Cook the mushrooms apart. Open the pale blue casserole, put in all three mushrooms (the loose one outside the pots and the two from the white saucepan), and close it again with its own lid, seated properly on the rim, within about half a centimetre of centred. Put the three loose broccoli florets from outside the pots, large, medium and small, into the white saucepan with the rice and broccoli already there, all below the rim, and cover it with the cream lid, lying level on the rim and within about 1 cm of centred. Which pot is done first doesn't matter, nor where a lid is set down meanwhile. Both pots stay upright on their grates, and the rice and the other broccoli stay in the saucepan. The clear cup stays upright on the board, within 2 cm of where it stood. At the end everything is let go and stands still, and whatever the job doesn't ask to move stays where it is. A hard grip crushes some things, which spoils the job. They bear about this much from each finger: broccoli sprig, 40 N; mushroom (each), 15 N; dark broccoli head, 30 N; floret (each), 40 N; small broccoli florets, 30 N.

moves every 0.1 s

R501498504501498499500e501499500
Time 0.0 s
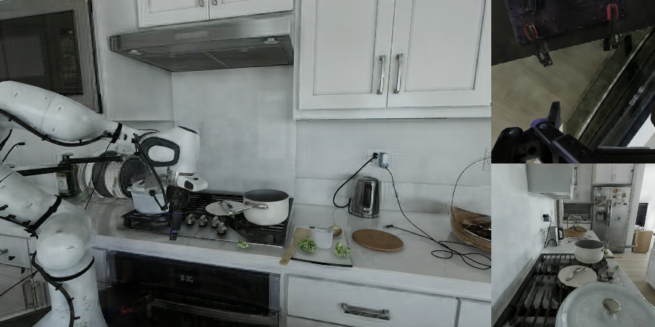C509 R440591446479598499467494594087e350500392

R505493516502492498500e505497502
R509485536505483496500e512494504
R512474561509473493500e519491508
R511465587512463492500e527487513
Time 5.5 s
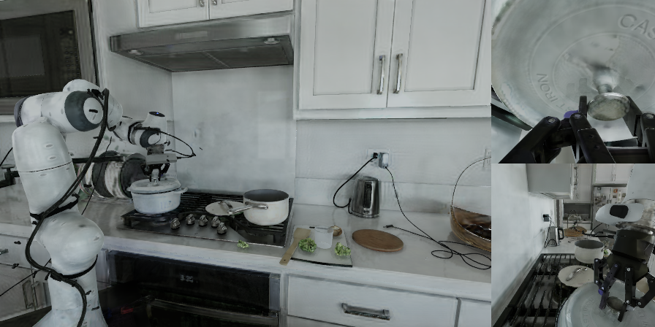C509 R387571561480592533414500449037e378492423

R502457504503502502490
R503460506504502502490
R503461507504502503490
R503462507504502503490
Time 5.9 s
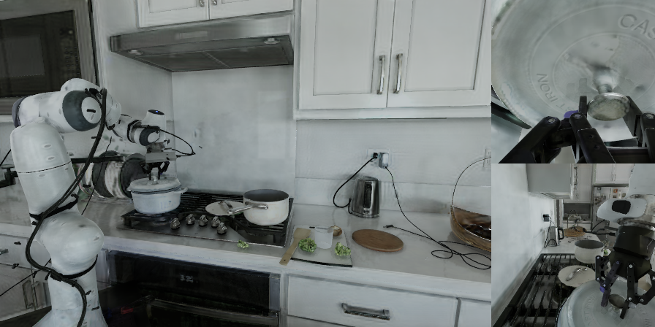C509 R387569560480592533414500449037e377492422

R503464507504502502490
R501471506503501502490
R499482504502501502490
R497494503
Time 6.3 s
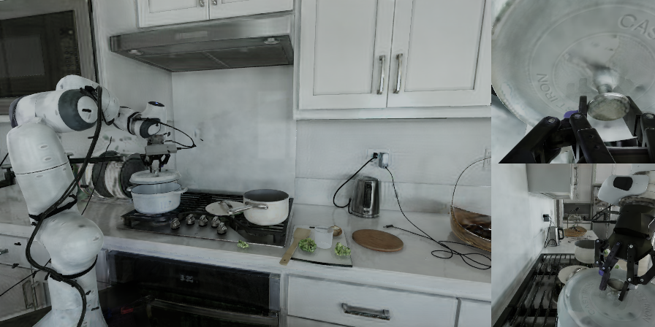C509 R388559561480591536413501450037e377492420

R497503502
R499506502
R499506502
R500506502
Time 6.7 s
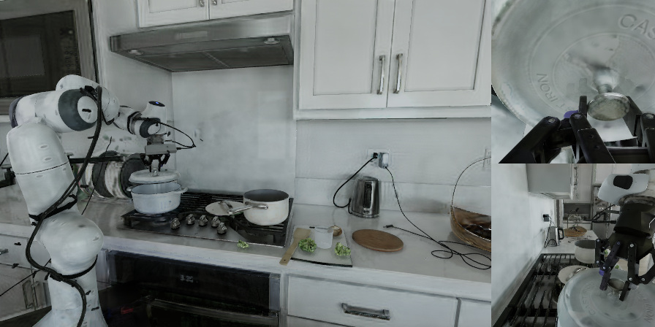C509 R387559561479591536413500451037e377492420

R500505502
R500503502
R500501502
hold
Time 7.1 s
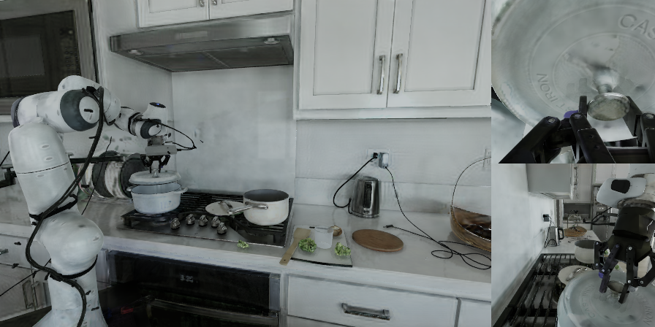C509 R387560562479591535413499451037e377492421

hold
hold
hold
hold
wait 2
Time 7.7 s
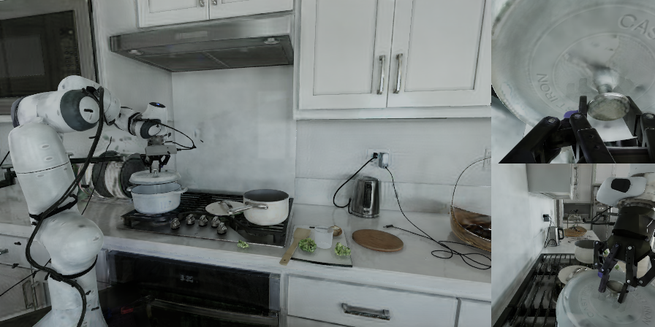C509 R387560562479591536413500451037e377492421

hold
R512500509500504500490
R524500518500508500490
R535501527500512500490
R531501524499510500490
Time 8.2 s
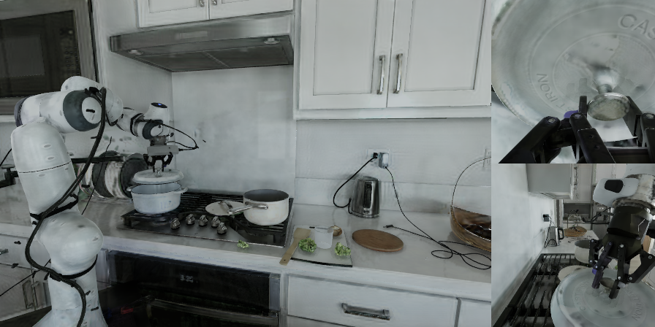C509 R392560565481590539410500457037e379492423

R534501528499510500490
R536500531498511500490
R540499535498513499490
R531499529499510499490
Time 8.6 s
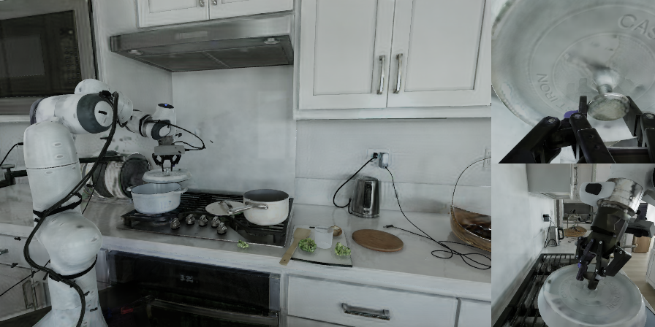C509 R401560572485590540406500467037e383493429

R533500531499511499490
R535500532499512500490
R540500535498513499490
R532500529499510499490
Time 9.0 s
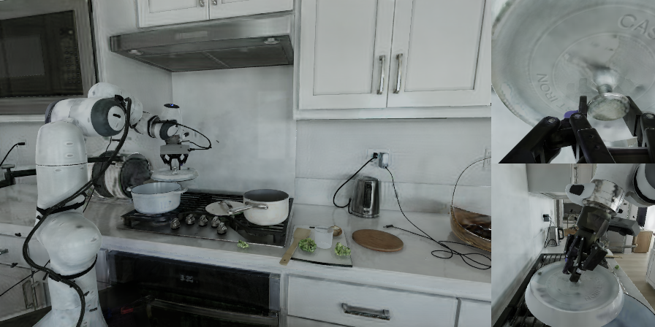C509 R410560579490590542403500477037e389495435

R534501530499511499490
R535501532499512499490
R539501535498513499490
R531501529498510499490
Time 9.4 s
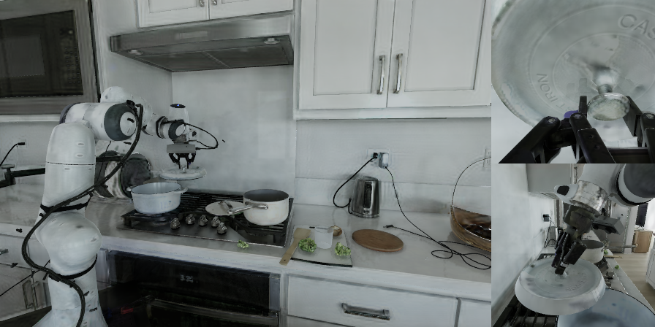C509 R418559585494590543401499487037e393498441

R532502531498510499490
R532504532498511499490
R535504535497513499490
R527504527497510499490
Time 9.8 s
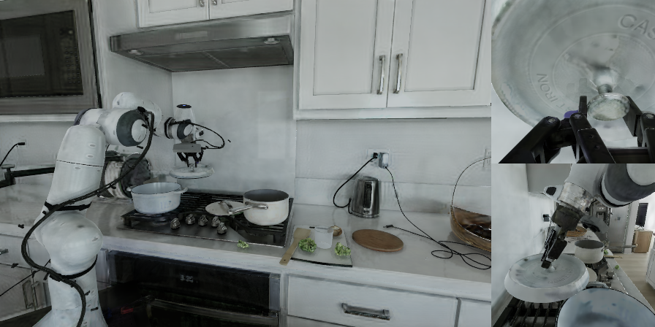C509 R429559594499589545400499500037e399503449

R529506528496510499490
R531507530496512499490
R536507533496514499490
R528507527497510498490
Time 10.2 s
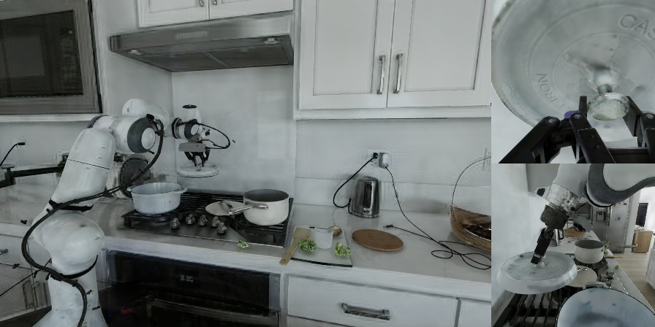C509 R438559601503590544401498511037e402508456

R520522522497507498490
R514536516496505498490
R510545513496504498490
R507551511497503497490
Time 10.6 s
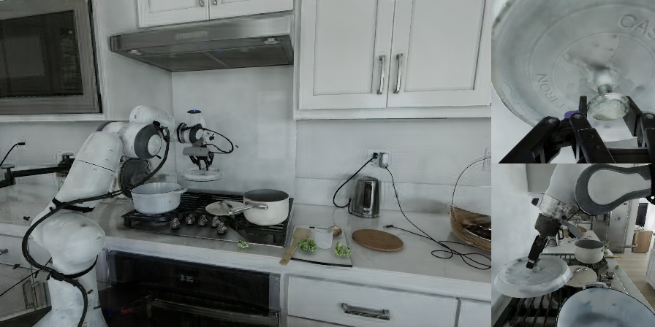C509 R442567605504590543401497516037e405513462

R505553509498502497490
R503555505498501496490
R501542501498501496490
R499539499497500496490
